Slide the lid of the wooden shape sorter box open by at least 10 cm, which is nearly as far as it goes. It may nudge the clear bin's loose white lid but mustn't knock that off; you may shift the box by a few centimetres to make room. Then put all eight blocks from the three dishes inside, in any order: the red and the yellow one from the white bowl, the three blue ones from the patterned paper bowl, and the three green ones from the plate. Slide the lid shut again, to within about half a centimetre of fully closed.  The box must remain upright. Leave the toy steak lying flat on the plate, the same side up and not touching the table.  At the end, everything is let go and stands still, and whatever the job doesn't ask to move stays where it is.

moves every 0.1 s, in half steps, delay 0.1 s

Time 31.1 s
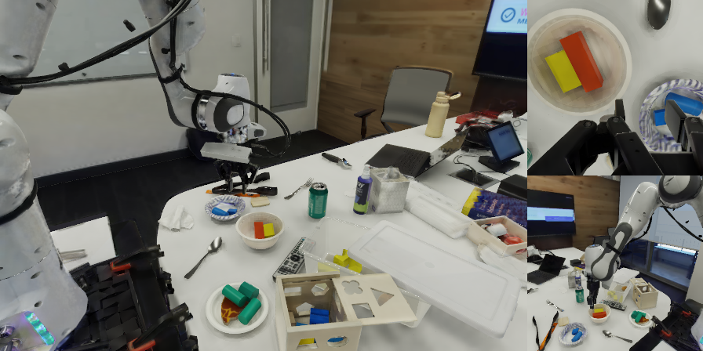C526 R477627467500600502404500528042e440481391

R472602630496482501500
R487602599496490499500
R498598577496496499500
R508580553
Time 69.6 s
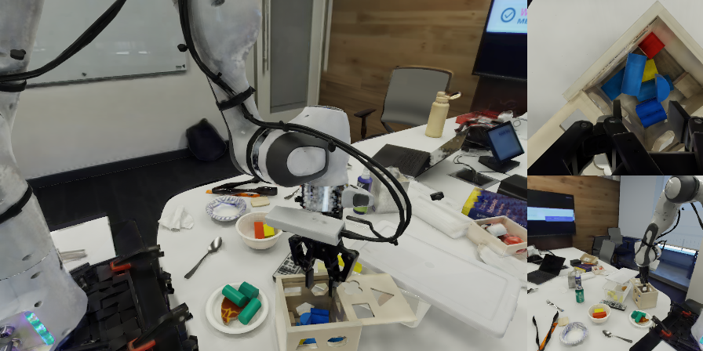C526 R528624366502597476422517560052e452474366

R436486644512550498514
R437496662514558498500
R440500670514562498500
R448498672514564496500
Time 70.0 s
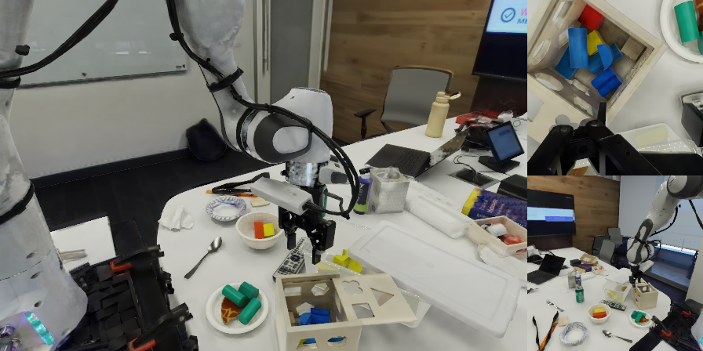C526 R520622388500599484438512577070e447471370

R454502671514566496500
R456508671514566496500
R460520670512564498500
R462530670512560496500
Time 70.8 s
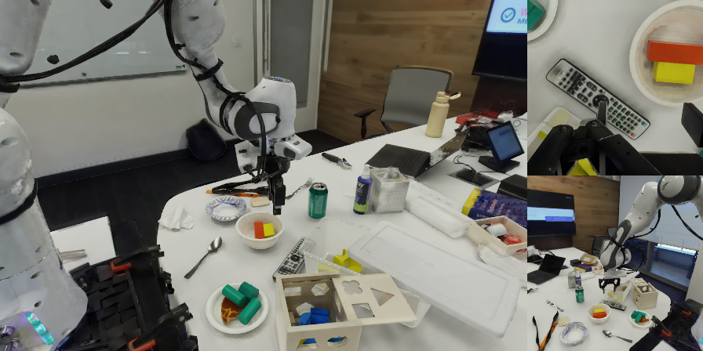C526 R506626440499600501485499599070e443479387

R495600584498508498500
R502594562498506498500
R505574542498506498500
R507554529498506498500
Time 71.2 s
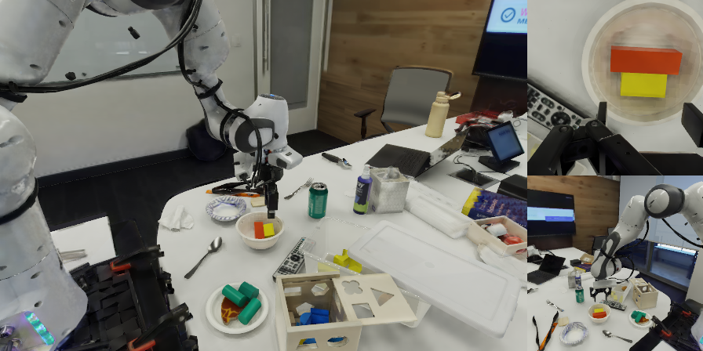C526 R504639453499600501488499599070e445490397

R505532519498506498500
R502514514498506498500
R500506510
R497502507
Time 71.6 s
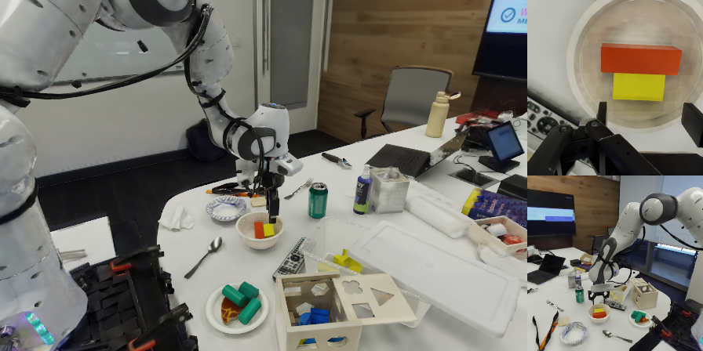C526 R505644455499600501488499599070e447495399

R495502505
R494504503
R494504501
R498504498
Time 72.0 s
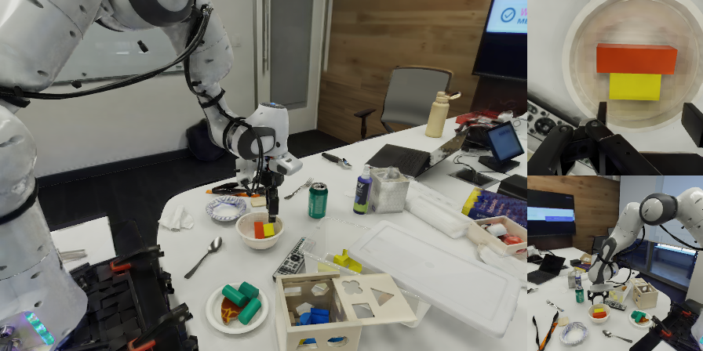C526 R504644456499600501489499599070e446495400

R501502496
R505500495
R503498495
R502498498
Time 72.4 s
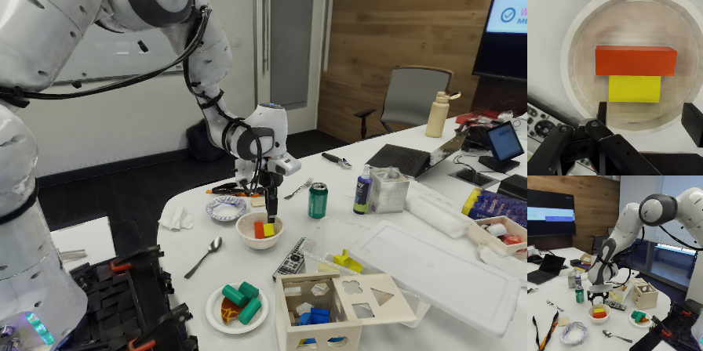C526 R504645456500600500491500600070e446496400

hold
hold
hold
hold
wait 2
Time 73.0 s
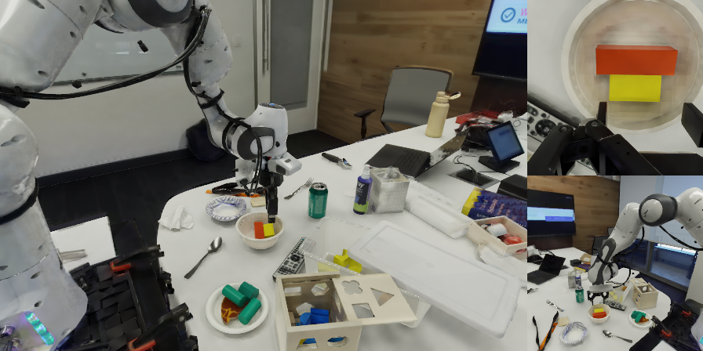C526 R504645456500600500491500600070e446496400

hold
R502512498
R502526500
R504550499500502498500
R507572503
R507576505
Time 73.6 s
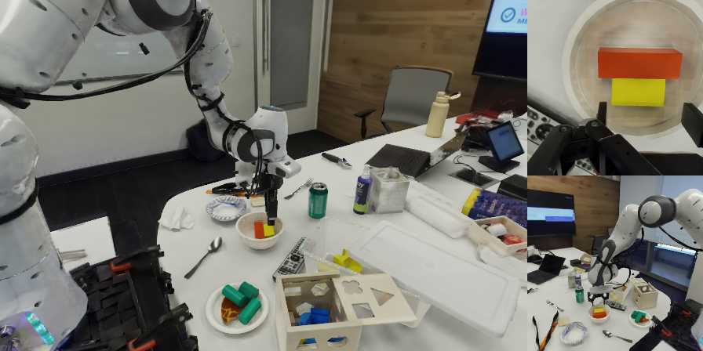C526 R504648455499600499491501600070e446498401

R509574509
R508560513506502497500
R508546515506502497500
R504526512508502499500
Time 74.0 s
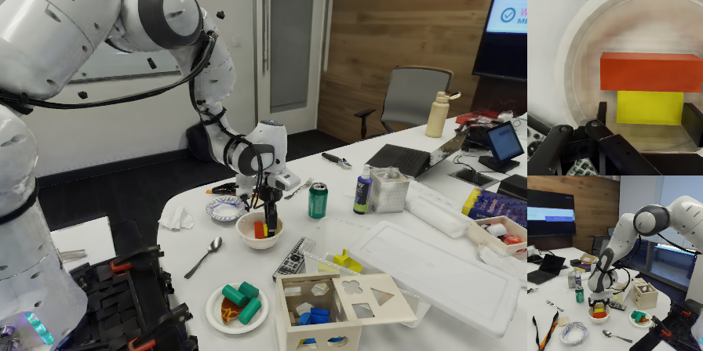C526 R504657454499600497491503600070e448505404

R499510508508502499500
R499502506508502499500
R499500504508502499500
R499500504508502499500
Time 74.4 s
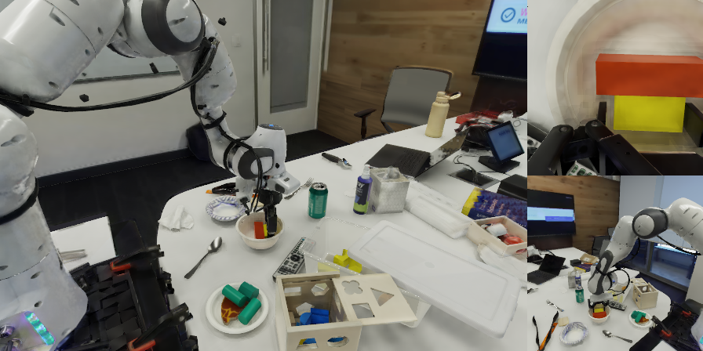C526 R504659455500600497490503599070e449507405

R499500504506502499500
R498500502506502499500
R498500502506502499500
R498500500506502499500
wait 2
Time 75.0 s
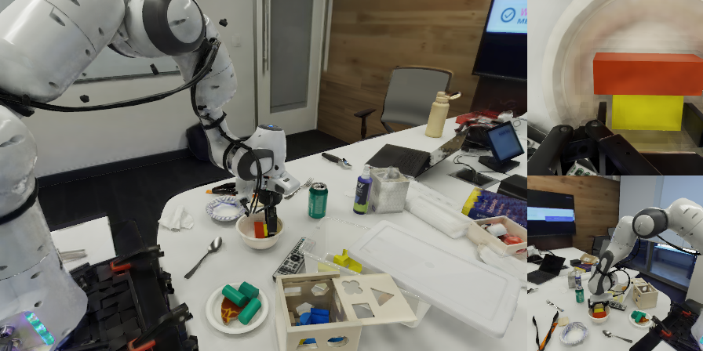C526 R504660455500600499491501600070e449507404

R498496498
R498496498
R498496498
R498496498
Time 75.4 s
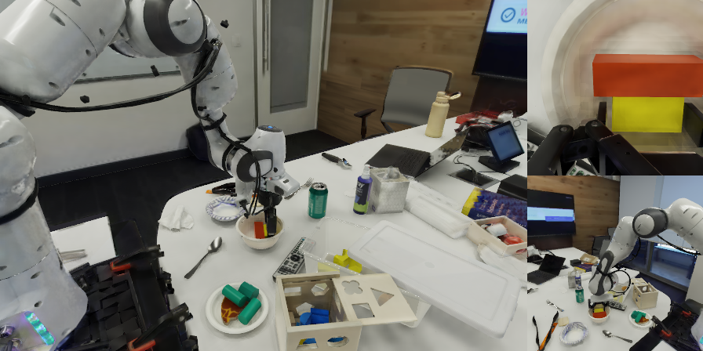C526 R504660455500600500491500600070e450507404

R498496498500500502460
R500496500500500502460
R500496500500500500460
R498498500500498500460
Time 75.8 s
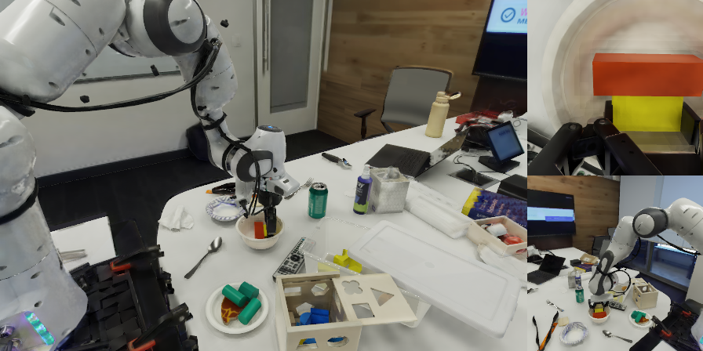C526 R504660455500600500492500600060e450507404

R495484497500498500460
R493472493500498500460
R494436491
R498406486
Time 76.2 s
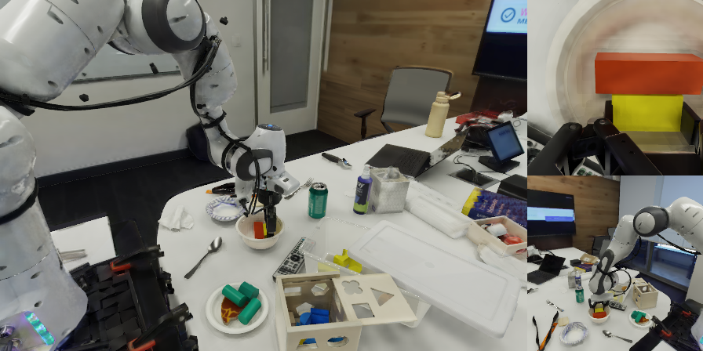C526 R504658455500600500491500600060e449504403

R505368465
R509342442
R517334406
R521334379494498503490
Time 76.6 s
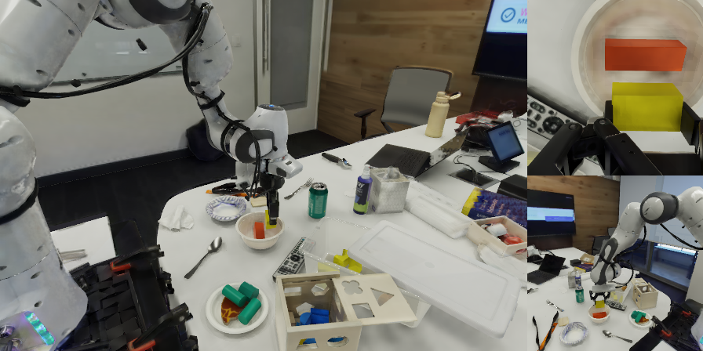C526 R506644453501600502491498600060e447495399

R529358350494496503490
R534382333494496503490
R538416318494496503490
R541440313494496503490
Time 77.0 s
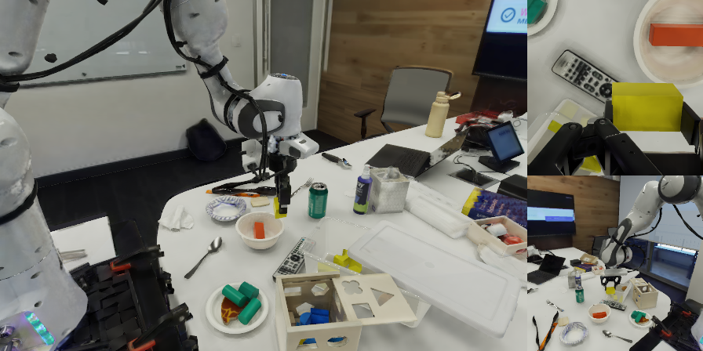C526 R513621432501600502491498600060e443476383

R545466313494494501490
R550482316496494501490
R553492322496494501490
R558496327496494499490
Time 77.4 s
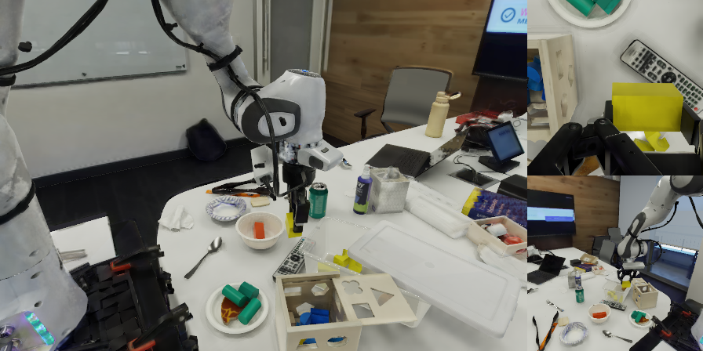C526 R519616403499600501490499599060e443469370

R558496343
R557498359
R551496389
R546496410
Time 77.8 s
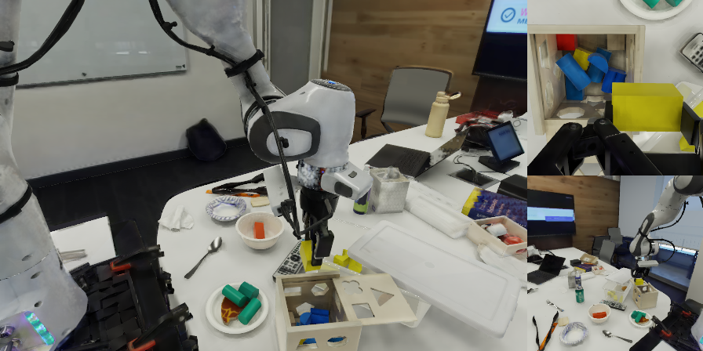C526 R526616378498600500488500599060e446468362

R539498437
R534498458
R529498479
R525498492
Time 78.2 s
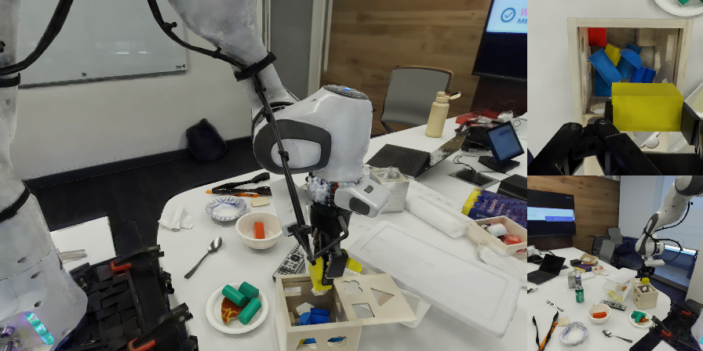C526 R529616367498600500488500599060e448468359

R524498498
R524498500
R524498500
R524498500
R522498500
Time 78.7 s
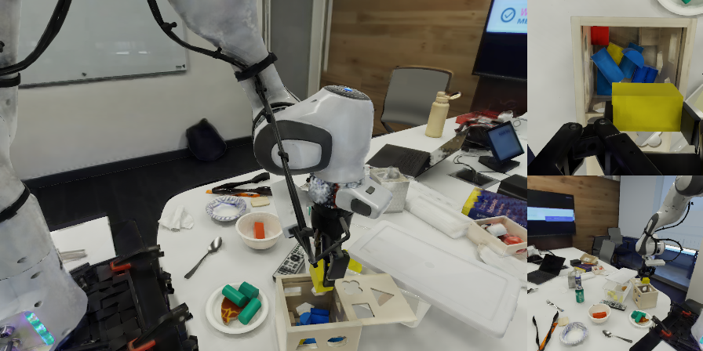C526 R529616367499600500487500599060e448468358

R518500499
R514504498
R508506499
R504508499
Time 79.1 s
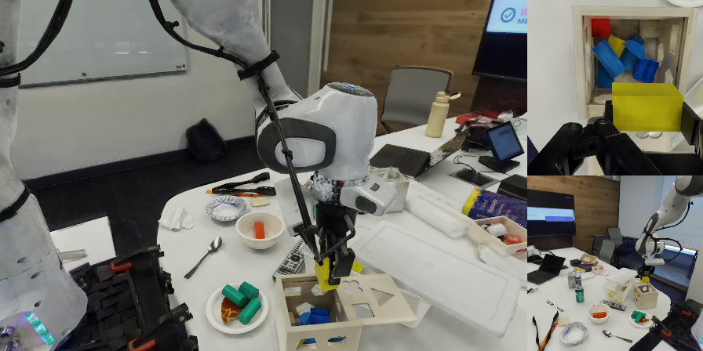C526 R532615366500600500488500599060e448468358

R500506502
hold
hold
hold
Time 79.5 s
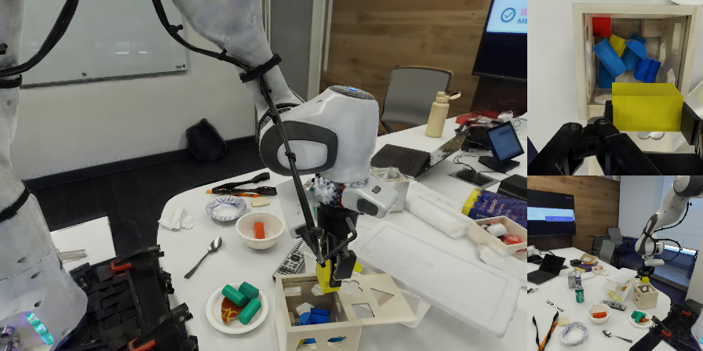C526 R532616366500600500487500599060e449469359

hold
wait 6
R488504500504494501490
R478512500509488503490
R459526498519466505490
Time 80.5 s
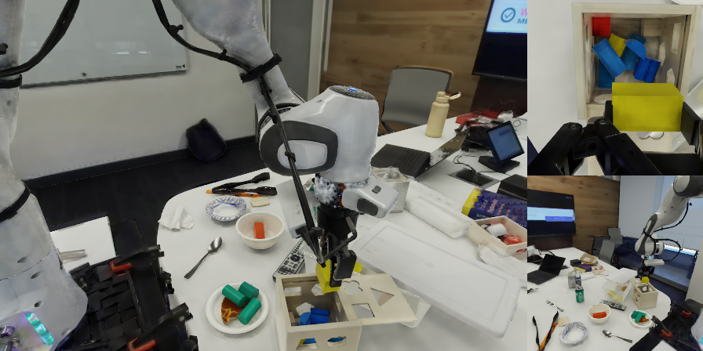C526 R532616367500600500487500599060e450469359

R442540495528448508490
R446558488523456504490
R457572485516468501490
R474582492508482499490
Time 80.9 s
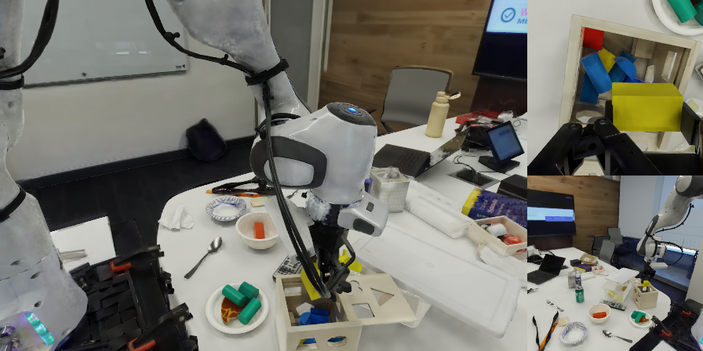C526 R525622366495599511468488594060e452470355

R484588503504490499490
R493578507502494498490
R499566506
R507550505
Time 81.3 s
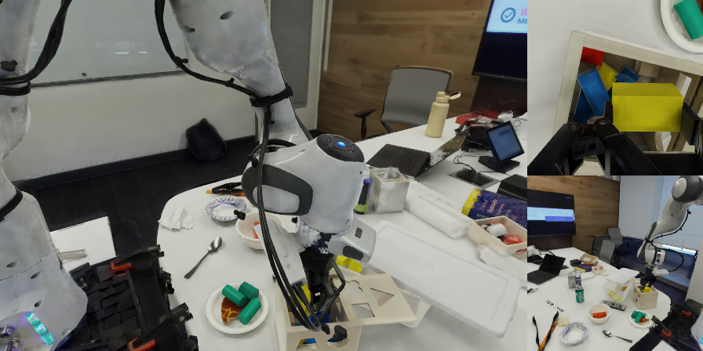C526 R521633366494599512464486592060e458475354

R509538505
R511530502
R509528503
R509520503
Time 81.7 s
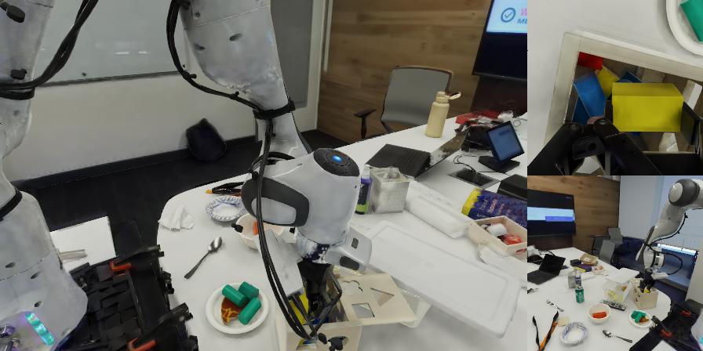C526 R521638366494599512464487592060e462478355

R509516503
R509510503502498498514
R508508501502498498508
R506508501502498498508
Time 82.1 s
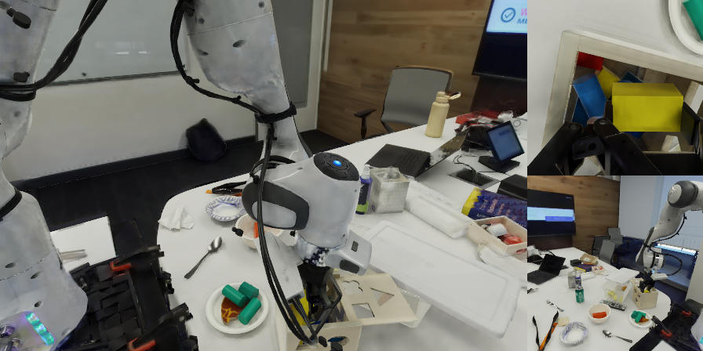C526 R521639367494599512464487592063e463480355

R506508501
R504508501
R502506500
hold
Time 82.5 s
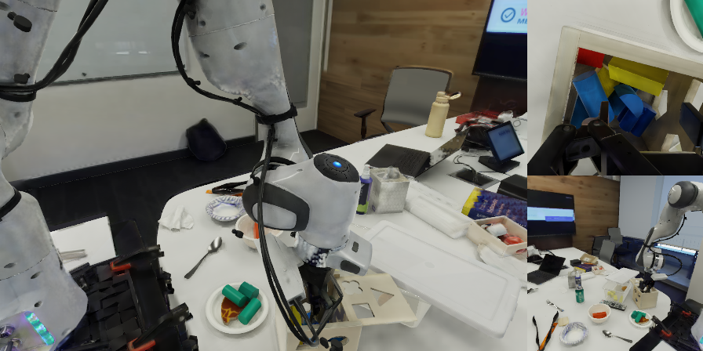C526 R522640367495599513463486592067e463480355

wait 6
R496484499
R491472495
R491434495
R491400491
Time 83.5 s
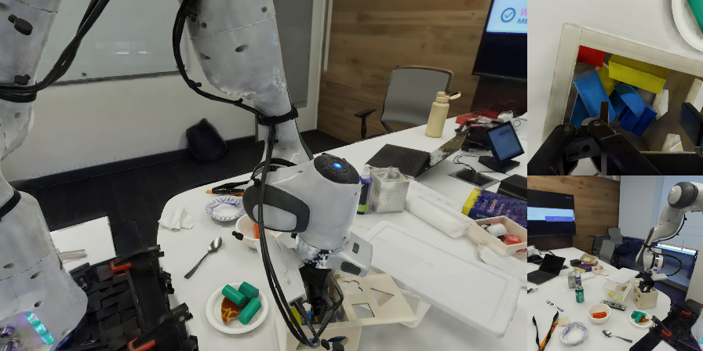C526 R523640367495599513463486592067e463480354

R482374503500492502479
R470360515498486502479
R453384550496474503482
R439412576494464501493
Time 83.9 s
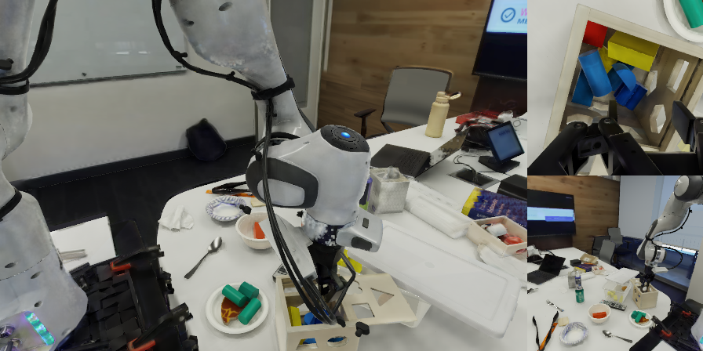C526 R525626368497599514457486589050e455473353

R427458613492446499500
R422492636489432498500
R423516650489420498500
R431526653489414494500
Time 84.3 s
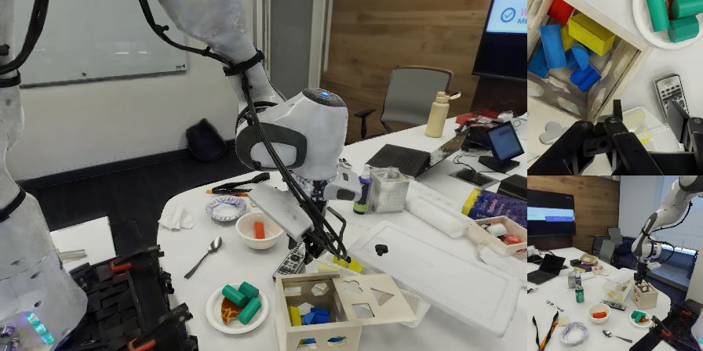C526 R518619386495599511434489574046e447468358

R441534649491412491500
R451540650490412489500
R459542652490412489500
R464544654490412489500
